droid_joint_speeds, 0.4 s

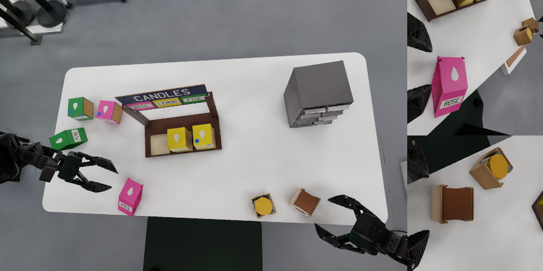R joints -132 -127 147 -100 -17 1 61, 273 -434 52, 33 55 -77, 86 -52 -1, 78. L joints 88 134 22 -61 50 -65 -42, 343 234 68, -24 -74 -63, -89 43 -15, 51. Camera 305 -201 861, 24 16 -96, 4 -99 -15

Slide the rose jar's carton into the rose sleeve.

[0.00, 0.00, 0.00, 0.00, 0.00, 0.00, 0.00, 0.18, 0.55, 0.15, 0.31, 0.46, 1.07, 0.03, -1.06, 0.47]
